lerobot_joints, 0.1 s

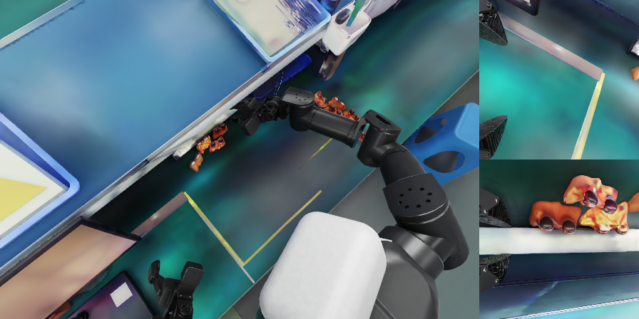R joints -35 -41 47 -67 23 -6 26, 623 -244 30, 65 38 -65, 70 1 71, 38. L joints 37 71 -1 -155 29 64 12, 294 261 92, 56 -12 -82, -75 -48 -44, 92. Camera 214 40 1007, 22 -19 -96, -65 -76 0
{"right_j1.pos": -35.3, "right_j2.pos": -40.7, "right_j3.pos": 46.7, "right_j4.pos": -67.5, "right_j5.pos": 23.0, "right_j6.pos": -6.0, "right_j7.pos": 25.9, "right_grip.pos": 41, "left_j1.pos": 37.4, "left_j2.pos": 71.3, "left_j3.pos": -0.5, "left_j4.pos": -155.1, "left_j5.pos": 28.9, "left_j6.pos": 64.3, "left_j7.pos": 11.7, "left_grip.pos": 100}

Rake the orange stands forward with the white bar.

{"right_j1.pos": -33.4, "right_j2.pos": -42.8, "right_j3.pos": 46.0, "right_j4.pos": -71.9, "right_j5.pos": 21.3, "right_j6.pos": -3.7, "right_j7.pos": 28.5, "right_grip.pos": 35, "left_j1.pos": 37.4, "left_j2.pos": 71.3, "left_j3.pos": -0.5, "left_j4.pos": -155.1, "left_j5.pos": 28.9, "left_j6.pos": 64.3, "left_j7.pos": 11.7, "left_grip.pos": 100}
